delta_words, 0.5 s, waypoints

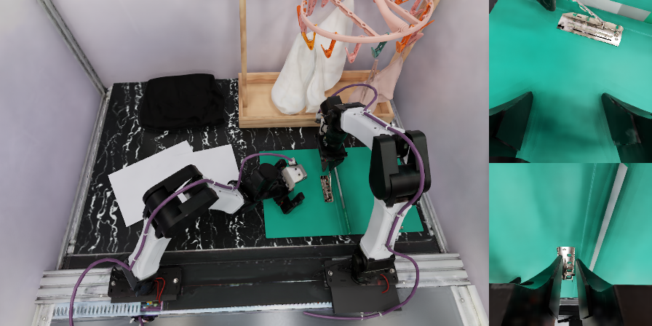R 266 856 449, 1 100 4, 100 -1 8, 18. L 152 879 377, 84 44 33, 37 0 -93, 91. Camera 899, -1 88 48, 100 1 0

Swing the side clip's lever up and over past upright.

R right 3 down 3 near 19 tipnear 9 cw 1 tipright 1 open 1 L left 11 down 12 away 2 tipnear 1 ccw 3 tipleft 3 open 1
